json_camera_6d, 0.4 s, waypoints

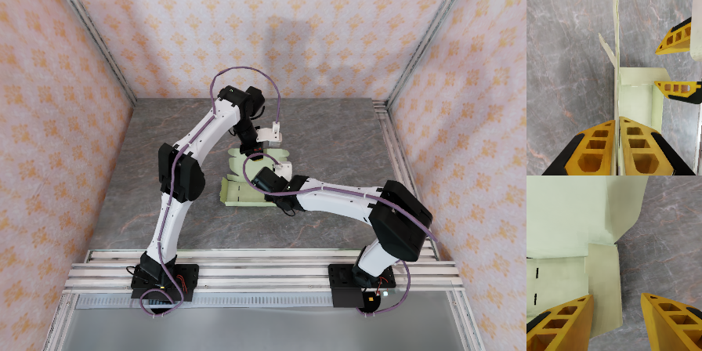R 53 48 861, -3 -8 100, 100 4 3, 44. L -12 -63 849, 35 60 72, 0 77 -64, 2. Camera 851, 0 -49 -87
{"right": {"position": [0.053, 0.048, 0.861], "rotation": [0.041, -0.996, -0.081, 0.999, 0.039, 0.029], "gripper": 0.044}, "left": {"position": [-0.012, -0.063, 0.849], "rotation": [0.938, -0.223, -0.266, -0.001, 0.765, -0.644], "gripper": 0.002}}

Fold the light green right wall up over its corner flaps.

{"right": {"position": [0.054, 0.051, 0.873], "rotation": [0.011, -0.998, -0.054, 1.000, 0.011, 0.006], "gripper": 0.045}, "left": {"position": [-0.012, -0.062, 0.849], "rotation": [0.939, -0.217, -0.266, -0.006, 0.764, -0.645], "gripper": 0.000}}
